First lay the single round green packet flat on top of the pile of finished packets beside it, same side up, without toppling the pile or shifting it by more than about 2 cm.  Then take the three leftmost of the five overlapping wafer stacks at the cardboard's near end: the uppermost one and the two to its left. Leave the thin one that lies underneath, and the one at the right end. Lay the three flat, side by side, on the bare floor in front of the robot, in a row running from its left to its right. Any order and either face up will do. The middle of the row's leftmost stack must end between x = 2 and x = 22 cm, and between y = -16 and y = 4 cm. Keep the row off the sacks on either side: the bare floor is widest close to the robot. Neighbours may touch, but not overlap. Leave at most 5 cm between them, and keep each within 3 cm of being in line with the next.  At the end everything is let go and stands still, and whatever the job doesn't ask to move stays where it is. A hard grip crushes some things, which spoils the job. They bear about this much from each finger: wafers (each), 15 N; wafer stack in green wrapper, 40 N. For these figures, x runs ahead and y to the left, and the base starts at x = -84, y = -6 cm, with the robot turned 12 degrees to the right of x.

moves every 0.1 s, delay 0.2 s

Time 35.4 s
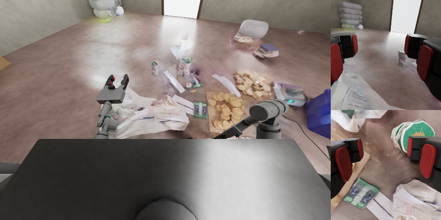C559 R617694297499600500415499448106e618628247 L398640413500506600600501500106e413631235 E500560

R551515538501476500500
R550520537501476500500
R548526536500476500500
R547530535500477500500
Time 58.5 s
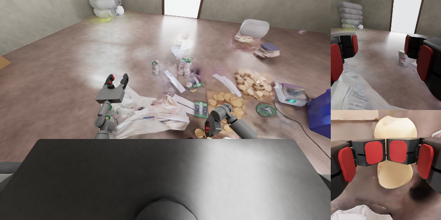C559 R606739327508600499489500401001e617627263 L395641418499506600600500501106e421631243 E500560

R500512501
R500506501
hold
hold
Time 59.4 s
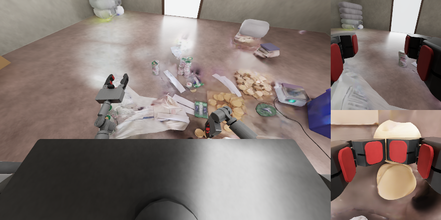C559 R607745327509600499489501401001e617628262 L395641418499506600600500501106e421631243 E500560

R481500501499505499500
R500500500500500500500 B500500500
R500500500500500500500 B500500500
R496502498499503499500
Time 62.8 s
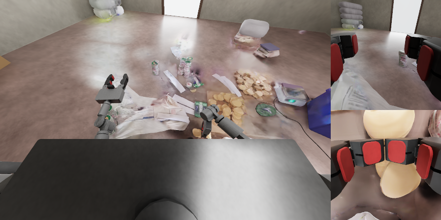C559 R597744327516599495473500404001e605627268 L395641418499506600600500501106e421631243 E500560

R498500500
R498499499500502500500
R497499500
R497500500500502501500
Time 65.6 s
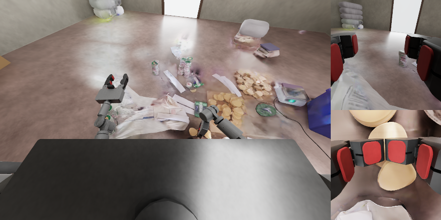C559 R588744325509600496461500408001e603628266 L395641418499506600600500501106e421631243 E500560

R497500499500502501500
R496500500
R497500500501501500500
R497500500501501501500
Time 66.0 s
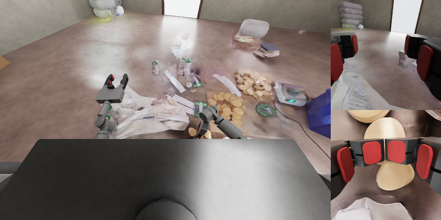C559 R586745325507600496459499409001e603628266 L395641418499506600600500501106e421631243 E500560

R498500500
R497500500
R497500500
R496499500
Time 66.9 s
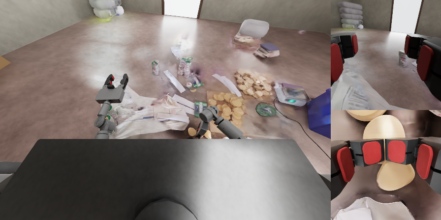C559 R585745325506600497457500410001e603628265 L395641418499506600600500501106e421631243 E500560

R497499501501500501500
R497499501
R497500501
R497500500
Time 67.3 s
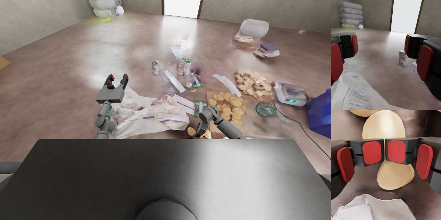C559 R583744326505600498457500410001e603628265 L395641418499506600600500501106e421631243 E500560

R497500501
R496500501
R496499501
R498499501
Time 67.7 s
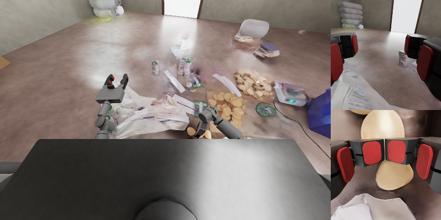C559 R582745325505600497457500410001e602628265 L395641418499506600600500501106e421631243 E500560

R498500501
R497500501
R496499501e503498503
R496499501e504498503
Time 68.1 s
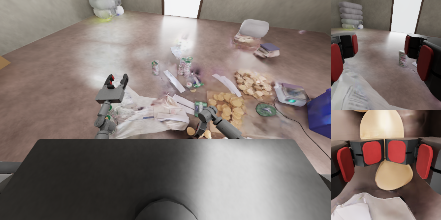C559 R581745325505600497457500410001e602628265 L395641418499506600600500501106e421631243 E500560

R497500501
R497500501
R498500500
hold
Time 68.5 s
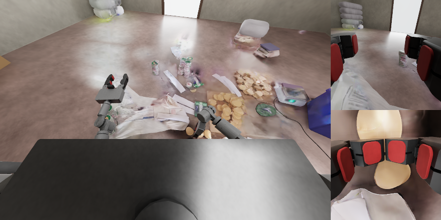C559 R578745326505600497458500409001e602628266 L395641418499506600600500501106e421631243 E500560

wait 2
R500492501
R501485500
R502469500
R502455500
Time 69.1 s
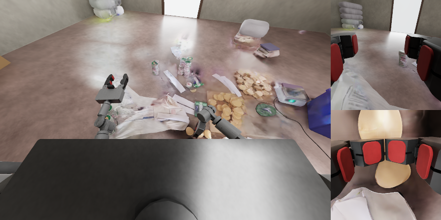C559 R578743326505600498458500409001e602628267 L395641418499506600600500501106e421631243 E500560

R507444499500500501540
R512438497500499502540
R520438494501496502540
R525440492501495502540
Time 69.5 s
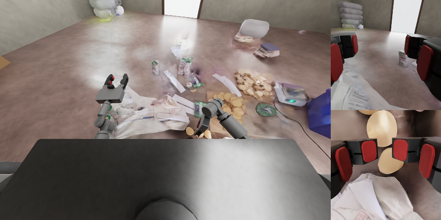C559 R579722326503600498458500409025e604627268 L395641418499506600600500501106e421631243 E500560

R524448492501495502540e510495507
R521453493501495502531e508494509
R515468495500497501538
R509481497500499501505
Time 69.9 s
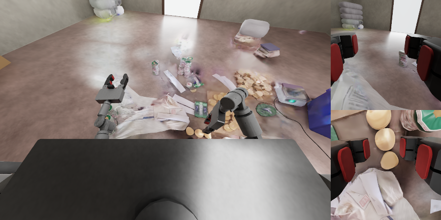C559 R589698324500600500464500407088e610625271 L395641418499506600600500501106e421631243 E500560

R504491499
R501498499
hold
hold
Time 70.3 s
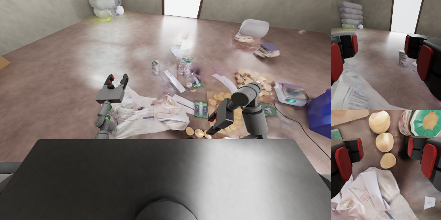C559 R592691322499600500466499406106e612624273 L395641418499506600600500501106e421631243 E500560

hold
hold
hold
hold
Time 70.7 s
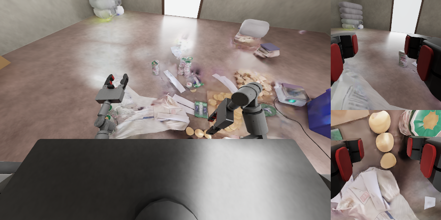C559 R592691322499600500466500406106e612624273 L395641418499506600600500501106e421631243 E500560

hold
hold
hold
hold
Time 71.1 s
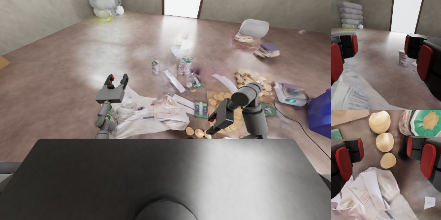C559 R592691322499600500466500406106e612624273 L395641418499506600600500501106e421631243 E500560

hold
hold
hold
hold
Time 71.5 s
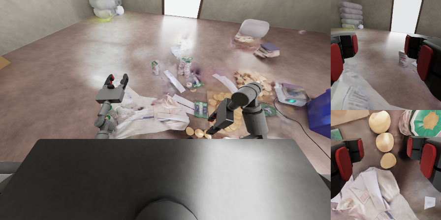C559 R592691322499600500466500406106e612624273 L395641418499506600600500501106e421631243 E500560

done
